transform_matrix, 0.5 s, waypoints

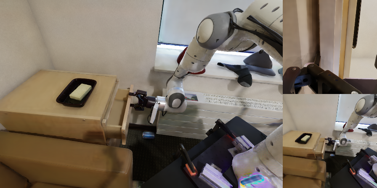R 614 119 -42, 60 80 5, -3 -4 100, 90. Camera 76 408 525, 62 -44 -65, -54 -84 6
matrix: -0.801 -0.026 0.598 0.614 0.598 -0.040 0.800 0.119 0.003 0.999 0.047 -0.042; gripper: 0.090

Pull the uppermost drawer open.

matrix: -0.805 -0.049 0.592 0.539 0.594 -0.080 0.801 0.021 0.008 0.996 0.094 -0.028
